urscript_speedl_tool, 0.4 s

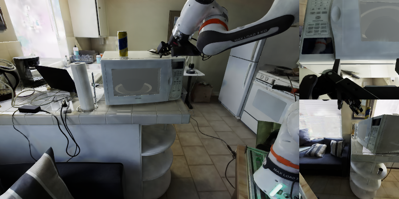R 104 112 814, -21 65 73, -96 0 -27, 87. Camera 767, 1 42 91, 100 -2 0

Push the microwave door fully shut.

halt
